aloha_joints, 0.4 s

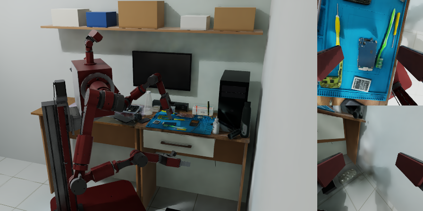R joints 72 -68 -83 -117 14 30 -9, 393 -428 12, 94 -2 -35, 9 -95 29, 92. L joints -122 -111 130 -94 -5 111 -18, 548 86 80, 27 -21 -94, -50 -86 5, 92. Camera -252 -1654 848, 35 87 -34, 93 -38 0
[-2.129, -1.929, 2.272, -1.638, -0.083, 1.934, -0.314, 1.00, 1.251, -1.189, -1.449, -2.038, 0.247, 0.519, -0.150, 1.00]

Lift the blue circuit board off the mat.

[-2.157, -1.943, 2.275, -1.457, -0.070, 1.790, -0.216, 1.00, 1.247, -1.183, -1.448, -2.036, 0.251, 0.518, -0.149, 1.00]
